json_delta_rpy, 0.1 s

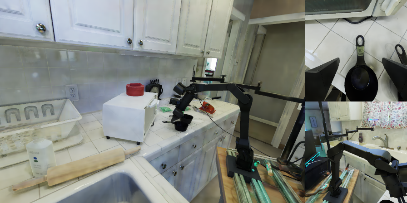R 421 -63 76, 44 6 -89, 12 -99 -1, 86. Camera 237 754 446, 36 -88 -31, -91 -40 6

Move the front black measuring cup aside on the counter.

{"arm": {"position": {"x": 0.1, "y": 0.4, "z": 0.9}, "rotation": {"roll": 0.0, "pitch": -0.2, "yaw": 0.0}}}
